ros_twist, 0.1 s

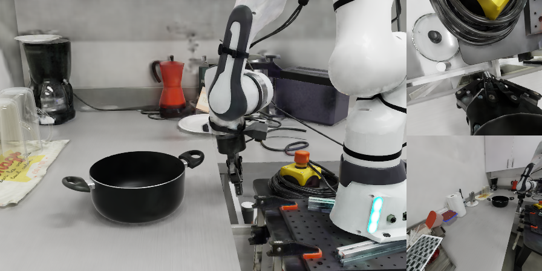R 229 -266 21, -17 16 -97, 23 97 12, 0. Camera 392 891 577, -5 -95 -32, -100 6 0

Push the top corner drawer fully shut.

twist: {linear: {x: 0.000, y: 0.094, z: -0.013}, angular: {x: 0.04, y: 0.02, z: -0.09}}
gripper: {position: 0.000}
